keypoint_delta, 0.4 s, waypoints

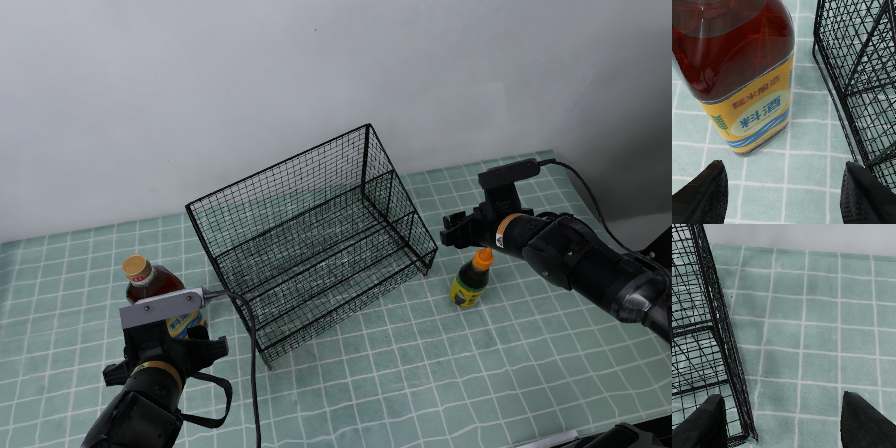R 207 580 408, -21 71 67, 95 -1 30, 48. L -218 587 211, -18 74 65, 97 0 26, 48. Camera 790, 0 83 56, 100 0 0

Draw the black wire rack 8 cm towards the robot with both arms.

R453516577473502467452503492 L576489600458521476483522443
